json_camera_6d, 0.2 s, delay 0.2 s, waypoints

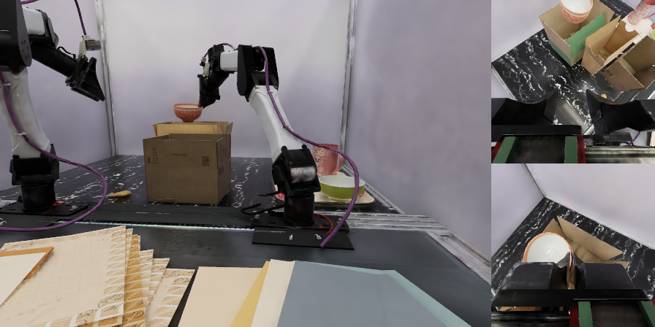R -178 -236 1091, -52 27 81, 85 6 52, 5. L -464 -215 858, 64 35 68, 68 14 -72, 60. Camera 250, 0 -98 -20
{"right": {"position": [-0.178, -0.236, 1.091], "rotation": [-0.093, -0.961, 0.259, 0.851, 0.059, 0.523], "gripper": 0.005}, "left": {"position": [-0.464, -0.215, 0.858], "rotation": [0.349, -0.925, 0.148, 0.682, 0.143, -0.717], "gripper": 0.060}}

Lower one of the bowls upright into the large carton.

{"right": {"position": [-0.193, -0.151, 1.131], "rotation": [-0.125, -0.935, 0.333, 0.845, 0.075, 0.529], "gripper": 0.000}, "left": {"position": [-0.465, -0.215, 0.858], "rotation": [0.353, -0.923, 0.151, 0.674, 0.139, -0.726], "gripper": 0.061}}
